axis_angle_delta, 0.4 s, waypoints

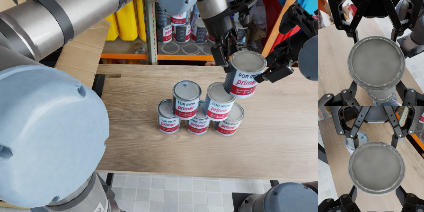R 343 -255 334, 21 45 -87, 91 -42 0, 76. L 377 -181 334, -21 -46 -86, -91 42 0, 77. Camera -109 4 754, 60 6 -80, 6 -100 -3

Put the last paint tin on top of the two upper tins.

right position: -0.1 4.1 0.6; rotation: 0.23 -0.24 -0.94 2.7; gripper: 7.6
left position: -0.2 3.2 0.6; rotation: -0.14 -0.05 -0.99 3.1; gripper: 7.6
